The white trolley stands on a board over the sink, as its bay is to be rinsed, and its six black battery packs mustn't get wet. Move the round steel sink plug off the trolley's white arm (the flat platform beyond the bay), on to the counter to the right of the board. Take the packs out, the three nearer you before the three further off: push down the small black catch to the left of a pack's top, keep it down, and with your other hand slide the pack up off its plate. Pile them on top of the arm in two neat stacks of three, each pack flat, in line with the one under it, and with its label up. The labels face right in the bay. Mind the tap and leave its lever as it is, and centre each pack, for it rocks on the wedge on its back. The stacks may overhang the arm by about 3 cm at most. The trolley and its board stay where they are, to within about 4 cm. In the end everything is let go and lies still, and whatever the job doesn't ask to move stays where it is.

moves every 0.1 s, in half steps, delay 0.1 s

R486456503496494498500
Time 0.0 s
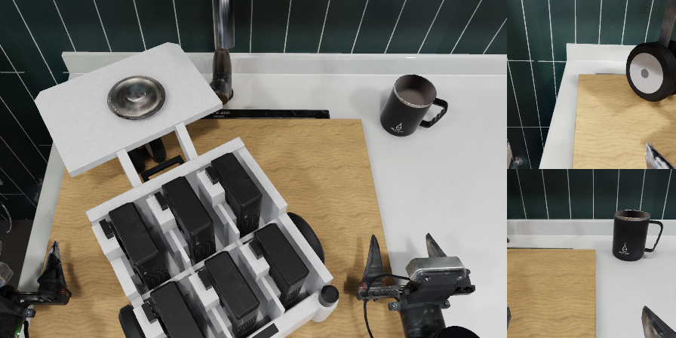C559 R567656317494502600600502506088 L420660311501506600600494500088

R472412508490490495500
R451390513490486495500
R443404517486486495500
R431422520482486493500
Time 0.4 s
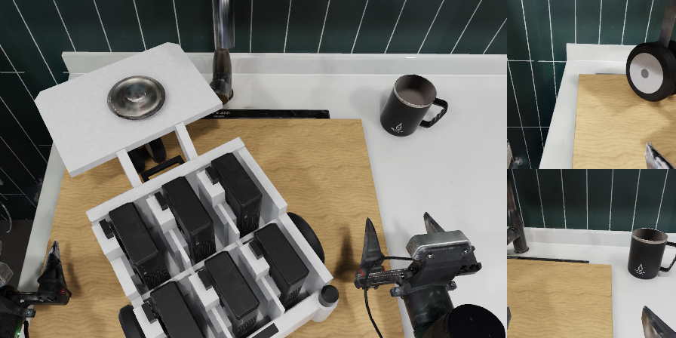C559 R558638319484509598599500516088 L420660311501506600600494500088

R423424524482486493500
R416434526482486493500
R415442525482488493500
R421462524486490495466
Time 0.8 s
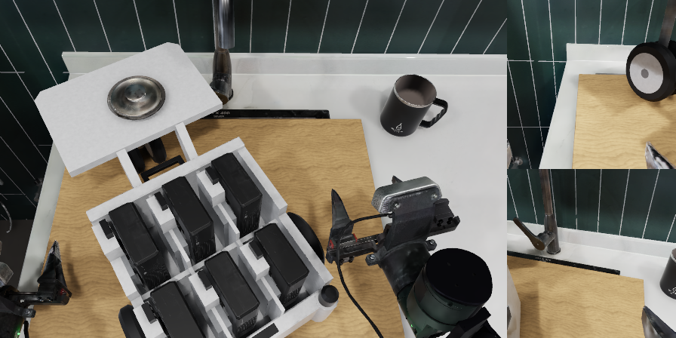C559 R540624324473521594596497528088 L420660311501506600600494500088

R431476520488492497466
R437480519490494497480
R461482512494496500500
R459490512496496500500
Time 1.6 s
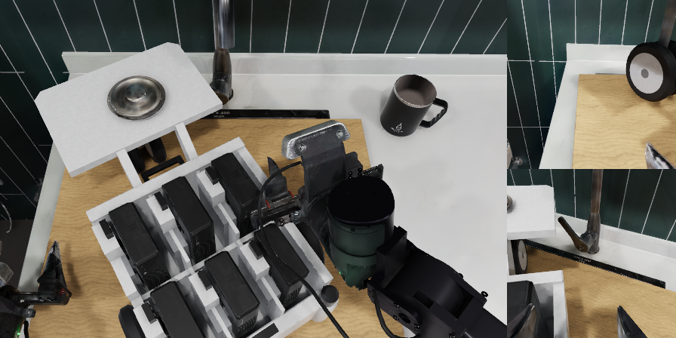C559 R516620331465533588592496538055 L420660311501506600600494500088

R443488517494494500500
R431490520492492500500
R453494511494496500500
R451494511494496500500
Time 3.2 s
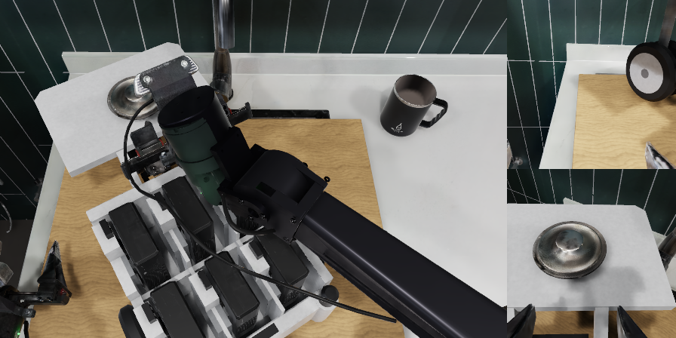C559 R474617343455548575585498552055 L420660311501506600600494500088

R484494503498498500500
R486494501
R486494501498498500500
R486494501
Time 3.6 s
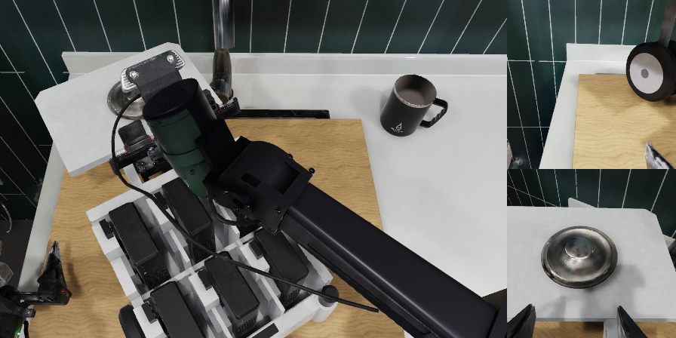C559 R471617344454549574585498553055 L420660311501506600600494500088

R486496501498498502500
R490496501
R496496500
R500494498
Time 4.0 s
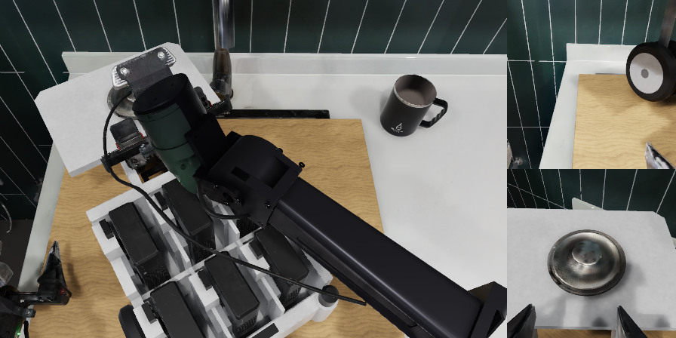C559 R469617345454549574584499554055 L420660311501506600600494500088

R500492498
R500494498
R500494498
R500496498
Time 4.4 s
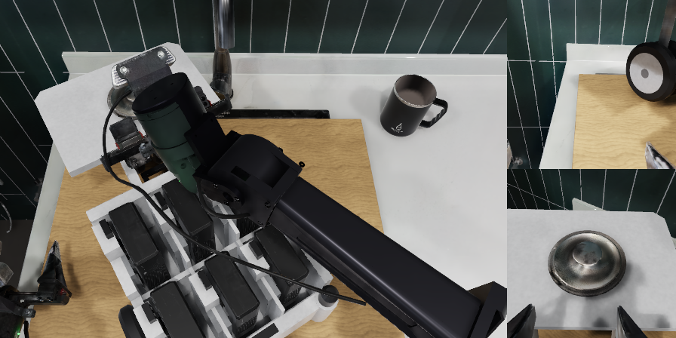C559 R469617344453549573584499554055 L420660311501506600600494500088

R500496498
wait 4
R487508525500504500500
R473516551500508500500
R475526555498508498500
R483532549498508496500
R486526543500506498500
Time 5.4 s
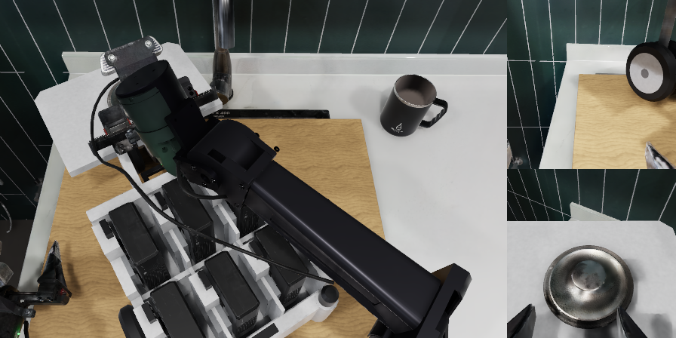C559 R464620353456550575586500551055 L420660311501506600600494500088

R486522539500506498500
R488520533
R497514520
R499514516500504500500
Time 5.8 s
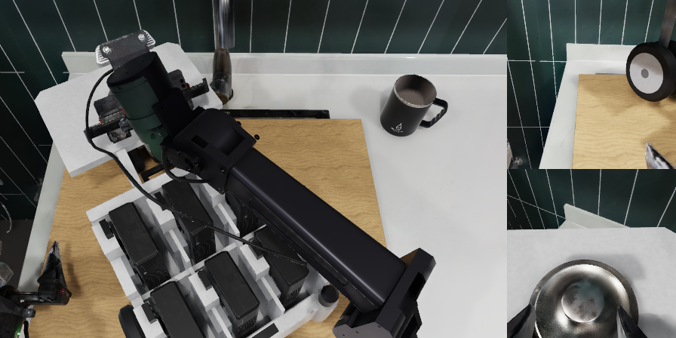C559 R461623358457550575587499550055 L420660311501506600600494500088

R495512516
R495514520
R497512518
R497510518
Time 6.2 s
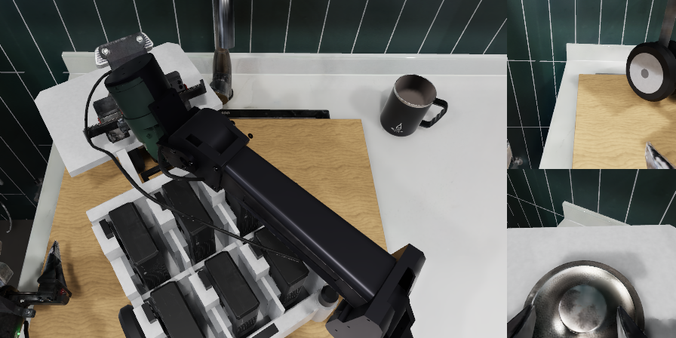C559 R460626360458551575587499549055 L420660311501506600600494500088

R495508518
R493508516
R495506510
R498502506
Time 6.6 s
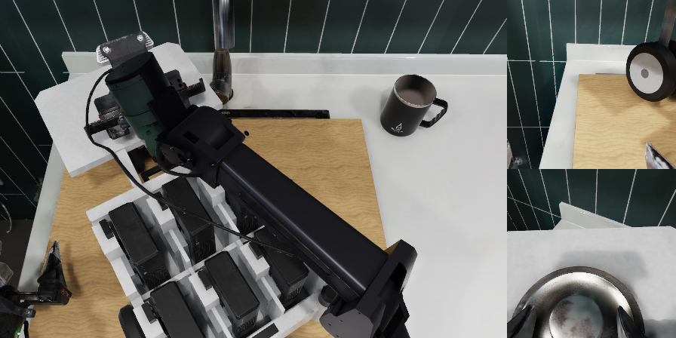C559 R460627362458550576588500548055 L420660311501506600600494500088

R500500506502502500460
R500500506502502500460
R500502504502502500460
R500504504502500500472
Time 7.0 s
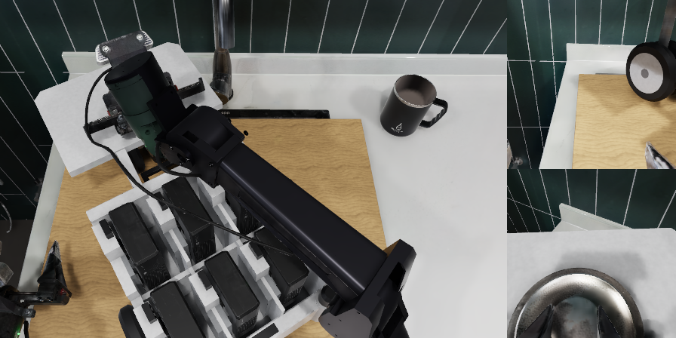C559 R460627362458550576588500548029 L420660311501506600600494500088

R500502504502500500472
R502502502500500498472
R502504502
hold
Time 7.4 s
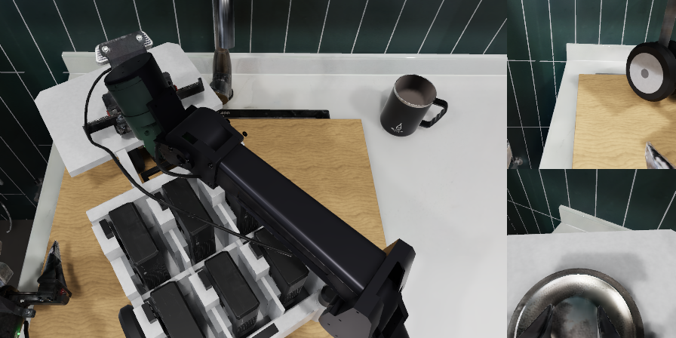C559 R459627362458549577588499548029 L420660311501506600600494500088

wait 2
R511482491 L500500500500500500460
R519464481 L500500500500500500460
R542456470500504500490 L500500500500500500460
R558450463502508504490 L500500500500500500460
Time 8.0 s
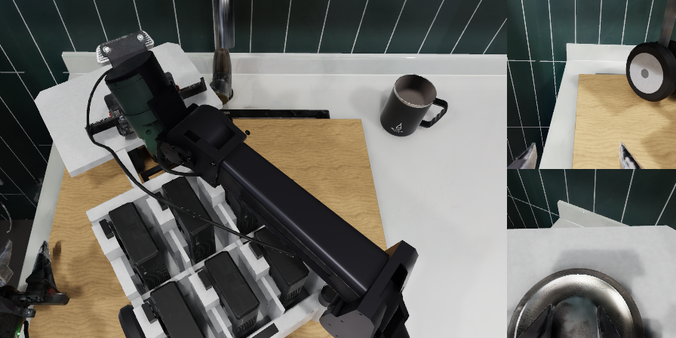C559 R463625360460552575588498548029 L420660311501506600600494500042

R545456474504508504490 L500500500500500500460
R545470478504508504490 L500500500500500500474
R558486473502508504490 L500500500500500500494
R570478470502510504490
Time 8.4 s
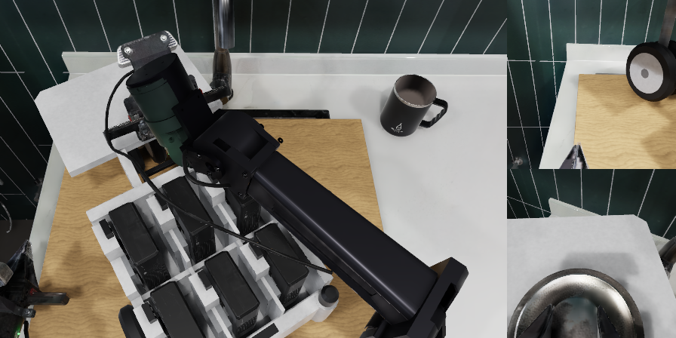C559 R473623354463553576589497545029 L420660311501506600600494500000

R547466485506508508490
R549474487506510506490
R561488481502510504490
R573486476502512504490
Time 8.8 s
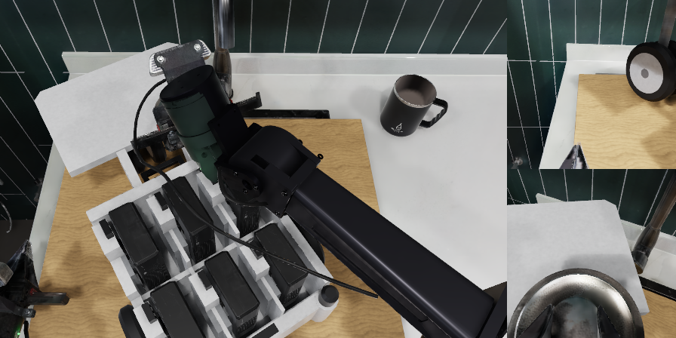C559 R483620349466552578591497541029 L420660311501506600600494500000

R551478485504510506490
R551484489506510506490
R563496487504510504490
R577494488504512504490
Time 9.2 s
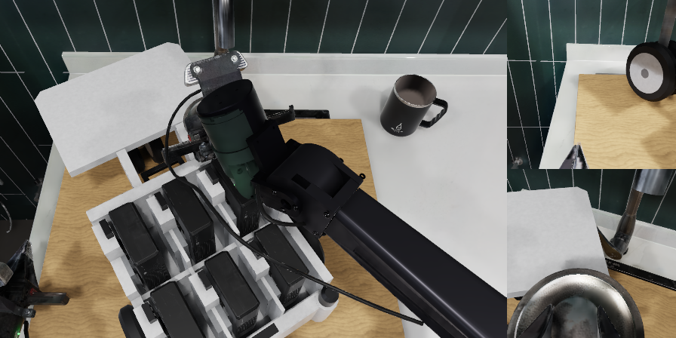C559 R495620346470552580593497536029 L420660311501506600600494500000

R548486493504508506490
R546492496504506504490
R560502497502508504490
R574502498502510502490
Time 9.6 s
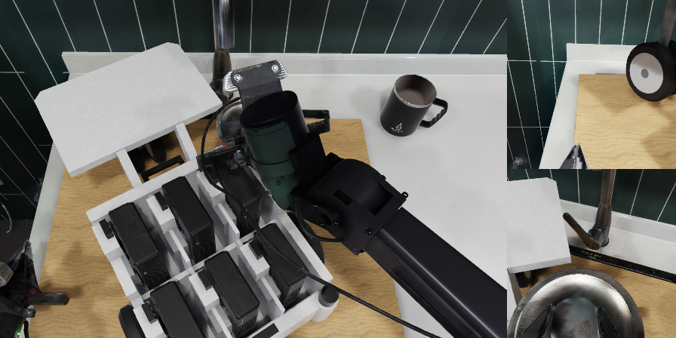C559 R507620345475551582595498531029 L420660311501506600600494500000

R548494499504506504490
R546500498504506504490 L500498498
R556508501504506504490 L502494498498500498500
R572508504504508502490 L502494498496498496500
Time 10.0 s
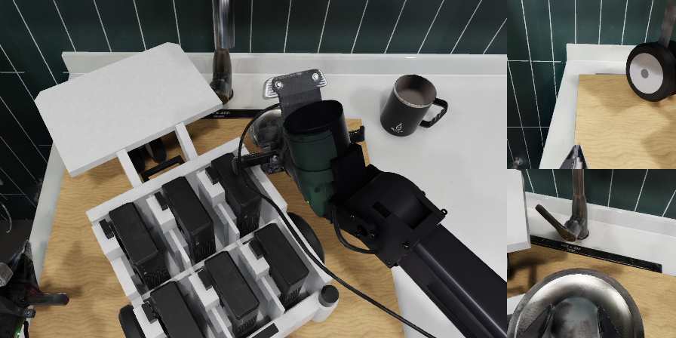C559 R519623344479551583597498525029 L420660311501507600600494500000

R548498503504506502490 L500494498
R544504502504506504490 L502484492495496488500
R556512501504506504490 L507472488489494481500
R570516504504508502490 L507464484485492477500
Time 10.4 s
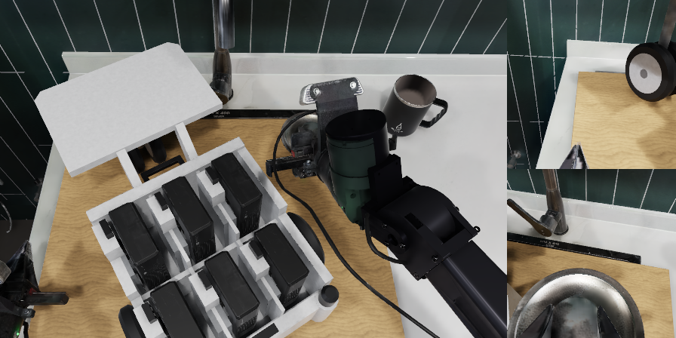C559 R531626344483551584598499520029 L421656310500510600599487502000

R542504502504504502490 L501482490489492483500
R540508504504504502490 L501484488487492483500
R552518503504506502490 L505478486485492479500
R566524504504508502490 L505466484485492477500
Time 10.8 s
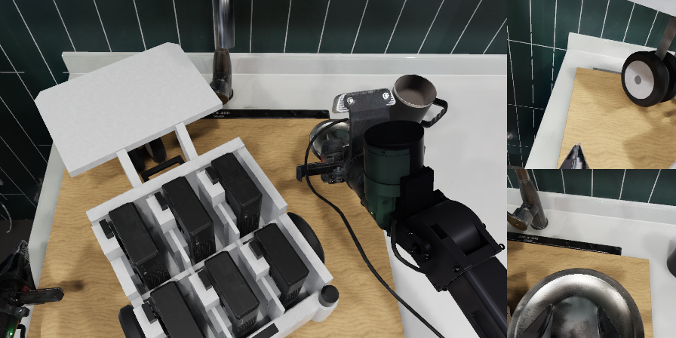C559 R542630345487551585599499515029 L423650307498518598597476507000

R540510504504504502490 L501484488489492483500
R536512504506502502490 L501484488487492483500
R548524505506504502490 L505478486485492481500
R560532503504508502490 L505468484485490477500
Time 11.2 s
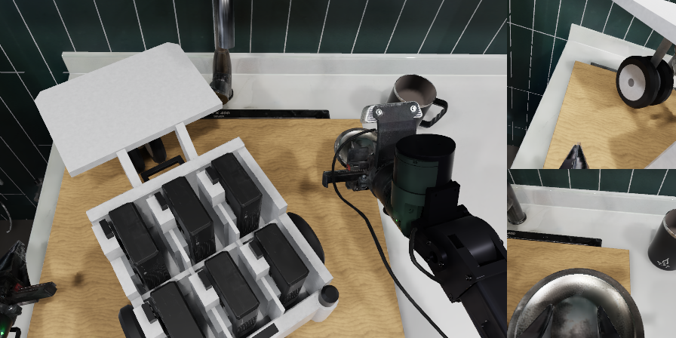C559 R553636345491551586599499511029 L424645305497526597593466512000

R536516504504504502490 L501484488489492483500
R532516504506502502490 L499484488489492483500
R542528506506504502490 L503478486485492481500
R556540505504508500490 L505468484485490477500
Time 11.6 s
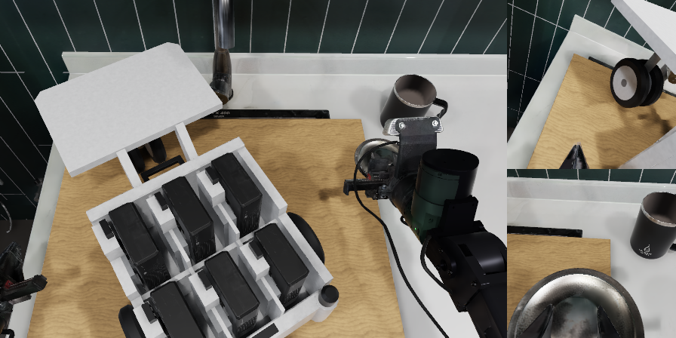C559 R562643345494551586600500507029 L425640303497533594588456518000

R536522506506504500490 L501484486489492485500
R534518506506502502490 L499486486489492485500
R542526506508504502490 L503478484485492481500
R552540505506506500490 L505470484485490477500
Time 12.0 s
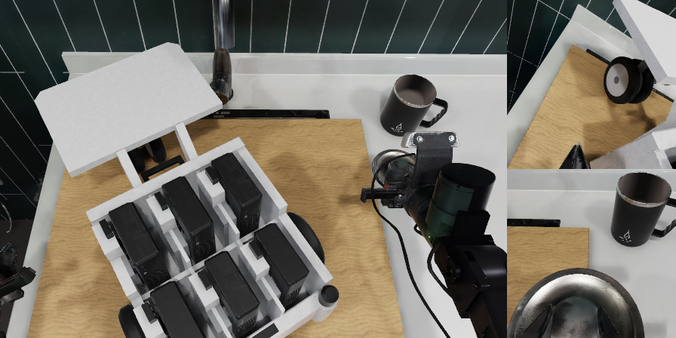C559 R571650345498551586600500502029 L427635301498541591582448525000

R534524506 L501484488489490485500
R534522508506502500490 L499484486487490485500
R542530508506504500490 L499476484485490483500
R552544505504506500490 L501472482485490479500
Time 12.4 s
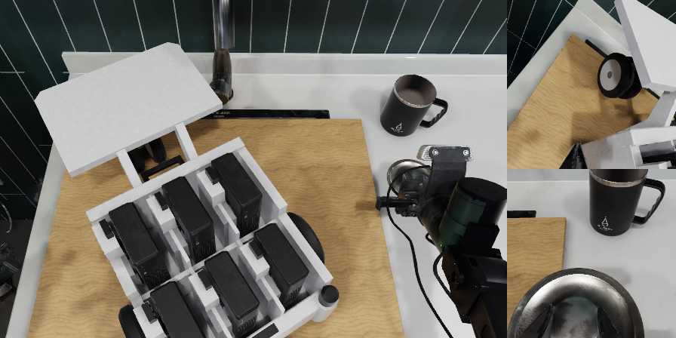C559 R580658345502551586600500498029 L429629298500548588574441532000

R534524506 L499486486489492487500
R532524508506502500490 L496496492492494494500
R540534508506504500490 L494500496496496498500
R546542504504506500490 L496498496
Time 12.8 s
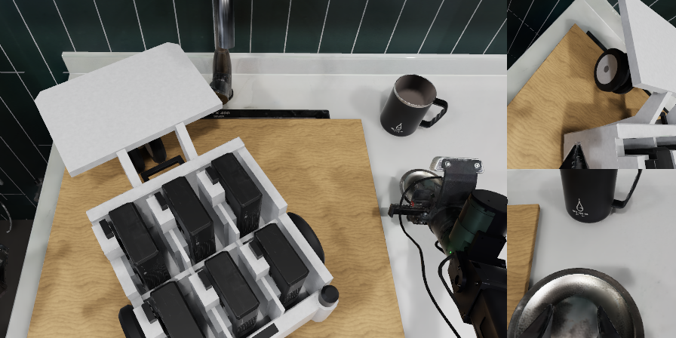C559 R588667345505551586600501493029 L429627297501552585568437537000

R536536506506502498490 L498500496
R526530507506500498490 L496500498
R518526507506500500490 L494500500
R512516507506500500490 L494500500
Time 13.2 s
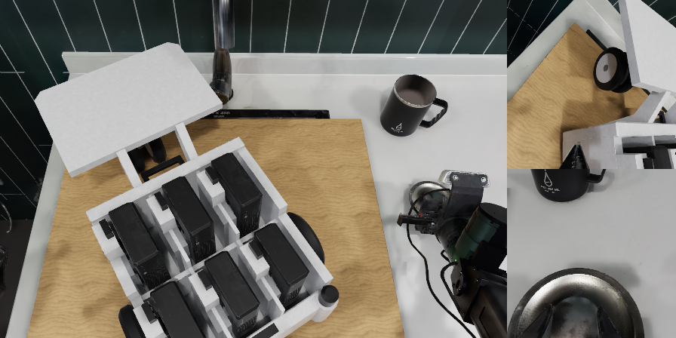C559 R594676344508551585600501491029 L429627297502552585568437537000

R506512506506498498490 L496502500
R502510506
R500510504
R500508504
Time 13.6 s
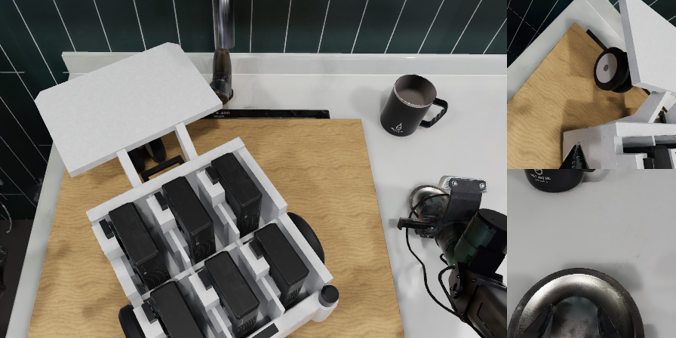C559 R595679345508551586600500491029 L429627297502553585568437538000

R500508504
R500508504
R500508504
R500504504
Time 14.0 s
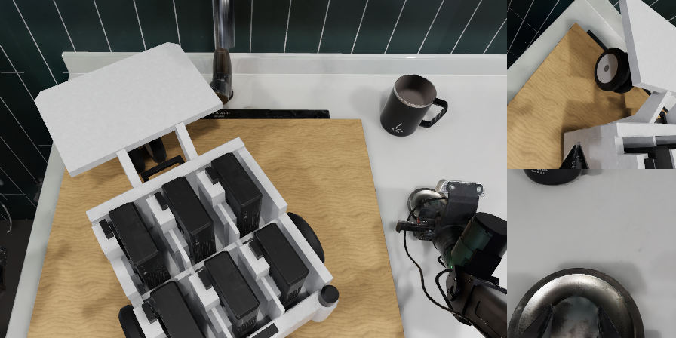C559 R596682345508550586600500491029 L429627297501553585568438538000

hold
hold
hold
hold
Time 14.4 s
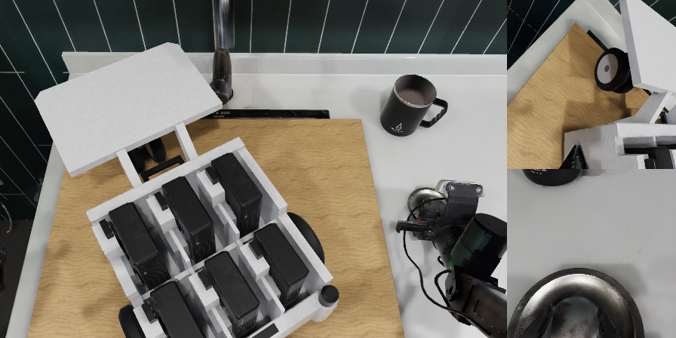C559 R596682345508549587600500491029 L429627297501553585568438538000

hold
R498498500500500502518 L502500496498498496500
R498498500500502502518 L504500494496498494500
R500500500500502502515 L515500485487496481500
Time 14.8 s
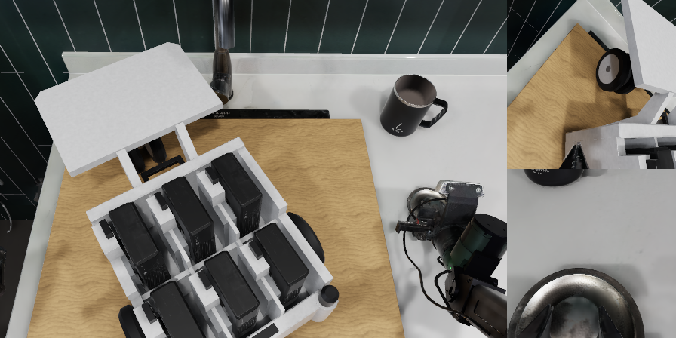C559 R596682345507549587600500491044 L429627296501554584567437539000

L525500473480494469500
R498472496 L532504466474494463500
R497446490 L532508464472492460500
R483434483500496500500 L532506466474492463500
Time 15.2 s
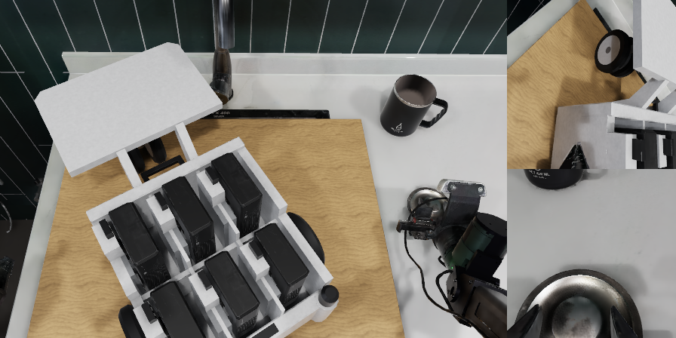C559 R596676345508548587600500491046 L434627291510563577553431549000

R469444474496494500500 L530506468474492465500
R469466478494494502500 L521504475481494473500
R465468476494492502500 L519504477483496475500
R458464470494492500500 L521504477481496475500
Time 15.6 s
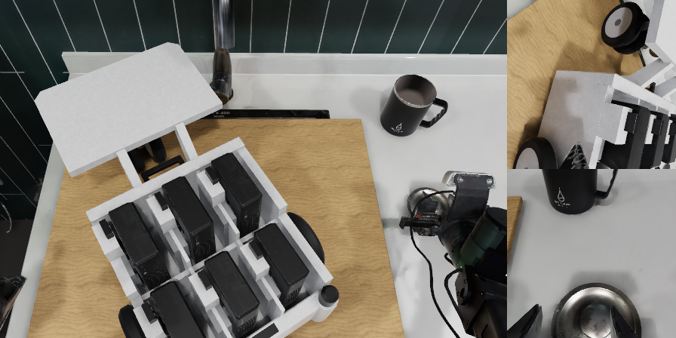C559 R590667341504549587600501494046 L438627287519569570539429559000

R448454469496490500500 L525504475481496475500
R467474478496494500500 L519504483487498483500
R469478476494496500500 L515502483485496483500
R459468472494494500500 L519502479483496479500
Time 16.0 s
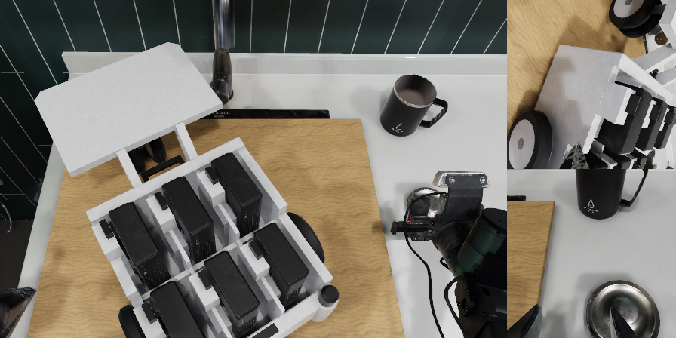C559 R582660336500550587600500500046 L442627284526572565529430565000

R450454469496492500500 L523502475481496475500
R465470478496494500500 L517502481485498481500
R467474476494496500500 L517502485487498483500
R459466472494494500500 L521500483489498483500
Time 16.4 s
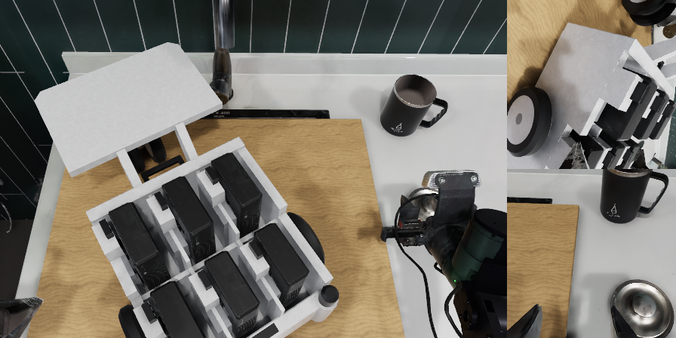C559 R574652331495551586600499506046 L444628281533573559520433572000

R450454467496492500500 L525498481487498481500
R467472476496496500500 L517500489491496485500
R467474474494496500512 L517500491493496490500
R460466470494494500512 L521498491494498492500
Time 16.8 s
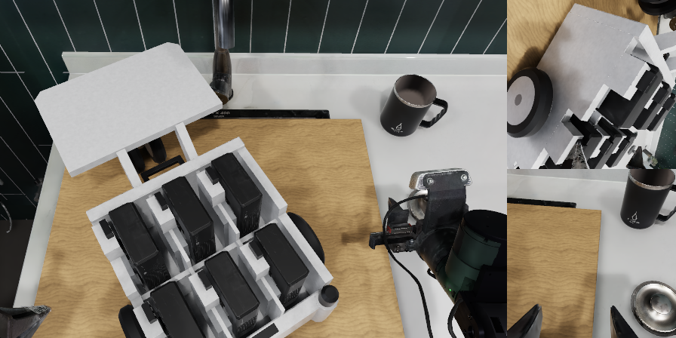C559 R565645327491552585599499512052 L448628278538573556514435575000

R452456467496492500507 L520498493494496494500
R469472476 L512498497496496496500
R469478474496498500500 L512498499
R458474470496494500500 L516498499
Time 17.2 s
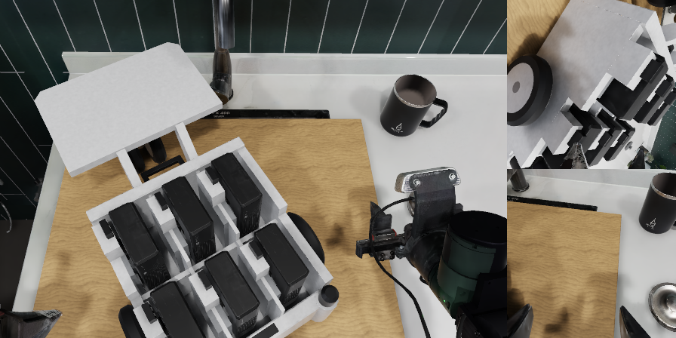C559 R556637321486553584598499518058 L451627278539574555512436576000

R450464465496492500500 L520498497498496498500
R471478476 L514498499
R471484474496498498500 L512498499
R458482468496496498500 L514498499
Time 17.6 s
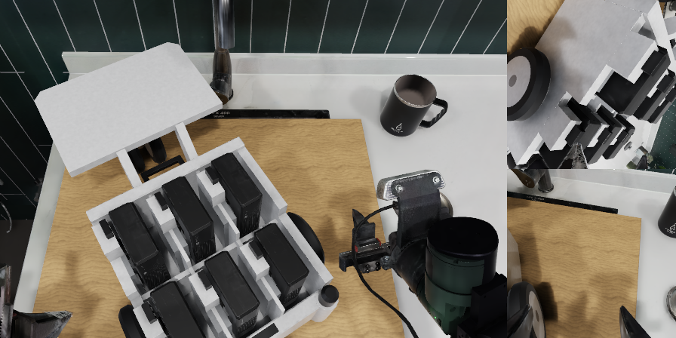C559 R548632316480554582597499524058 L454627278539574555511437577000

R446474463498494500500 L518498499
R471486478 L514496499
R473490477496500498500 L516496499500496498500
R458488468496496498500 L518496499
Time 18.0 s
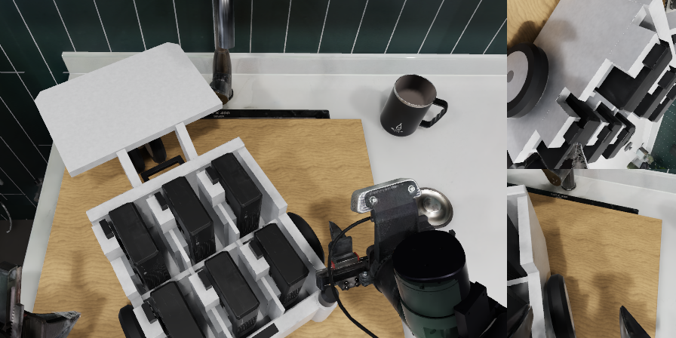C559 R538628310476555580595499530058 L456627277538574556511437577000

R446486461498494498500 L518498499
R469492476 L512496499
R471494476500500498500 L512496499498496496500
R458494468498496498500 L516496497
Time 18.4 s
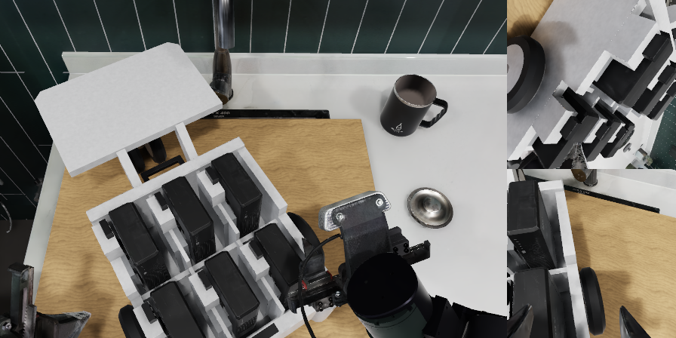C559 R528626303471556578593499536058 L459627277537574556510437577000

R446494461498494498500 L520496497
R465498474 L514496499
R467496474500500498500 L514496499
R456492468500496500500 L516496499500496498500
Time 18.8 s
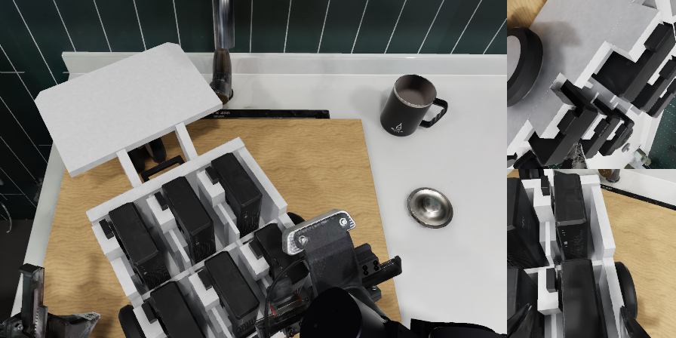C559 R518625296468558575591499541058 L462627277537574556509437577000

R444494463500494498500 L520496499
R465496476 L514496499
R465496476502498498500 L514498501
R456492470502494498500 L516500501498496498500
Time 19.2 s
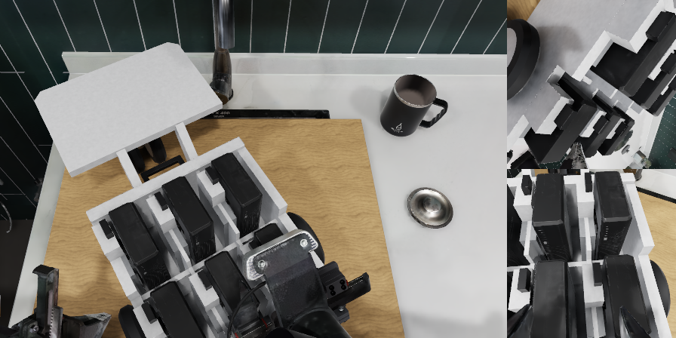C559 R508625289464559572589499546058 L465627277536574557509437577000

R444494461500492498500 L520502501
R463496474 L514502503
R465504476502498500500 L516508507
R459510474504496500500 L518514509498496500500
